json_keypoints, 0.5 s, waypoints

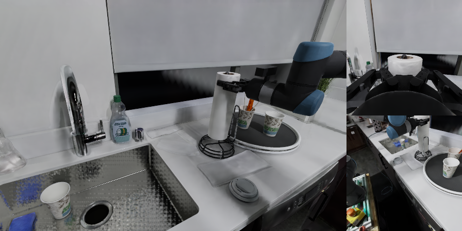R 676 124 313, 97 26 1, 26 -97 0, 78. Camera 141 580 459, 84 -36 -41, -38 -92 4
{"arm": {"points": [559.6, 93.0, 312.0, 662.9, 171.3, 313.2, 688.2, 76.5, 313.6]}}

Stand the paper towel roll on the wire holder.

{"arm": {"points": [558.5, 92.5, 297.6, 665.4, 157.3, 297.3, 683.5, 89.7, 297.3]}}
